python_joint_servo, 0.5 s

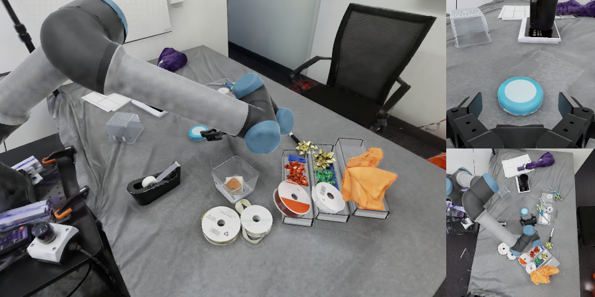R joints -214 -30 58 -58 -58 -163, 633 -107 63, -30 85 -43, 94 34 1, 85. Camera 286 -715 599, 40 62 -68, 82 -57 -4
arm.servo_j([-3.736, -0.527, 1.011, -1.017, -1.007, -2.843])
arm.gripper.move(0.085)

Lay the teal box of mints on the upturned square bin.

arm.servo_j([-3.732, -0.518, 1.010, -1.013, -1.004, -2.837])
